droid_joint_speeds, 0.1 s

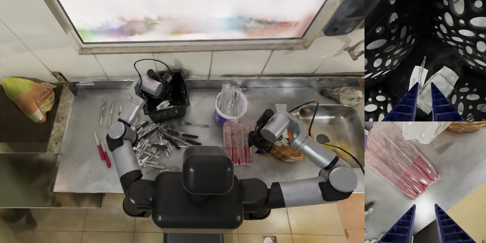R joints -76 -107 55 -129 -114 85 1, 240 -300 182, 0 1 -100, -71 -70 0, 35. L joints -82 45 -50 -57 78 76 95, 582 157 121, 34 -24 -91, -56 -83 1, 24. Camera -46 38 1219, 39 2 -92, 0 -100 -2

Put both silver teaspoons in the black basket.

[0.00, 0.00, 0.00, 0.00, 0.00, 0.00, 0.00, 0.66, -0.25, 0.37, 0.20, -0.42, 0.23, 0.39, -0.16, 0.77]
